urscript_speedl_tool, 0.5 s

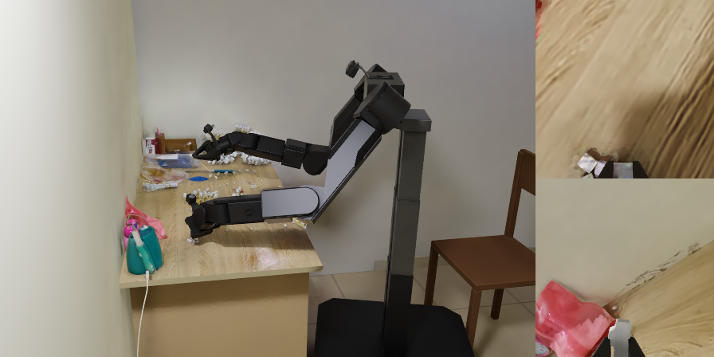R -275 610 1924, -91 25 -34, -9 67 74, 9. L -243 779 1587, -41 76 50, 78 1 63, 9. Camera 798, 0 34 94, 100 0 0

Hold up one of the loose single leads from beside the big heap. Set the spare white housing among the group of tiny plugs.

speedl(in_tool([0.000, 0.000, 0.000, 0.00, 0.00, 0.00]), a=5) # right
rq_move(255) # right
speedl(in_tool([0.003, 0.001, -0.001, 0.00, 0.00, 0.02]), a=5) # left
rq_move(199) # left
